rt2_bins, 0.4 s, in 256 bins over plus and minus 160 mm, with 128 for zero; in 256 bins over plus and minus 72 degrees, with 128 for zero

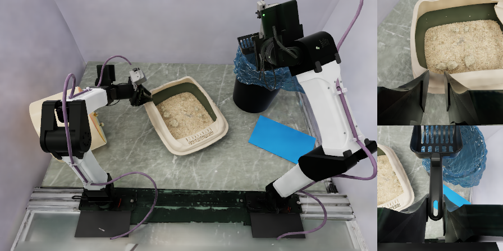R 329 -211 395, 81 -8 -58, 8 -97 24, 22. L 403 178 134, 40 -85 -35, -91 -40 -7, 26. Camera -196 20 848, 54 -1 -84, 1 -100 2

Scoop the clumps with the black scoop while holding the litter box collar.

0 116 162 115 132 135 137 255 128 128 128 128 128 128 177
